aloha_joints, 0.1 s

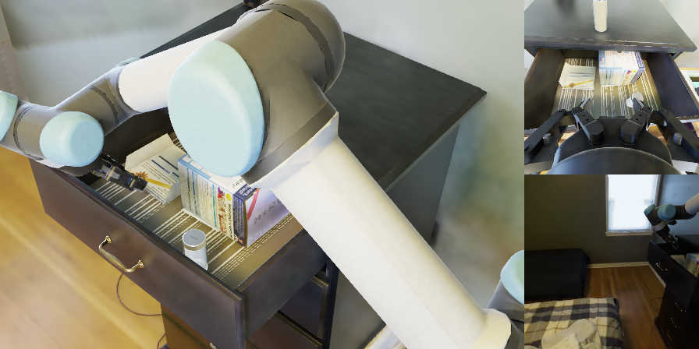R joints -172 -39 71 -109 -127 103, 706 83 18, -11 -63 -77, -99 4 10, 85. Camera -62 564 818, 50 -55 -67, -74 -67 0
[-3.003, -0.677, 1.245, -1.897, -2.222, 1.799, 1.00]

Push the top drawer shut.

[-2.843, -0.620, 1.260, -1.893, -2.400, 1.993, 1.00]
